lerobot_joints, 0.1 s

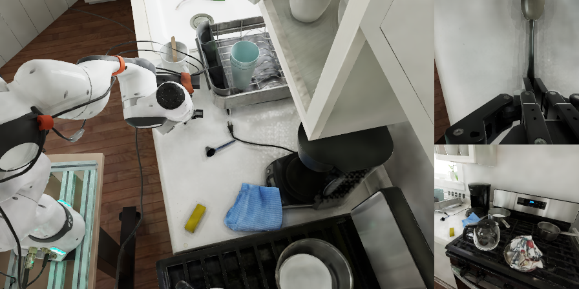R joints -15 5 52 -144 34 159 101, 405 330 37, 5 37 -93, 100 -9 1, 10. Camera 473 -337 1136, 3 45 -89, 100 -6 0
{"j1.pos": -15.1, "j2.pos": 4.8, "j3.pos": 51.7, "j4.pos": -144.0, "j5.pos": 34.3, "j6.pos": 159.2, "j7.pos": 100.6, "grip.pos": 11}

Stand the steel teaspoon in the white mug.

{"j1.pos": -15.0, "j2.pos": -0.2, "j3.pos": 52.7, "j4.pos": -142.4, "j5.pos": 26.6, "j6.pos": 151.9, "j7.pos": 97.1, "grip.pos": 0}
